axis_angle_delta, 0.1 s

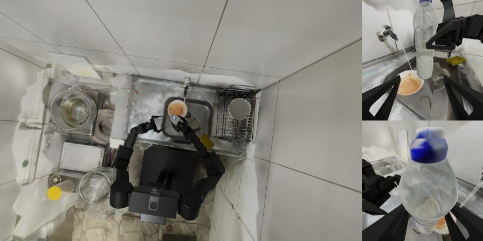R 499 -21 173, 59 76 -28, 79 -61 -1, 60. L 463 62 116, 46 -89 -6, -89 -46 1, 91. Camera 410 -85 1566, 6 1 -100, 16 -99 0

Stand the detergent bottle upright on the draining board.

right position: 0.1 0.2 0.6; rotation: 0.21 -0.97 0.09 0.9; gripper: 4.0
left position: 0.0 -0.1 0.2; rotation: -0.32 -0.58 0.75 0.2; gripper: 9.2
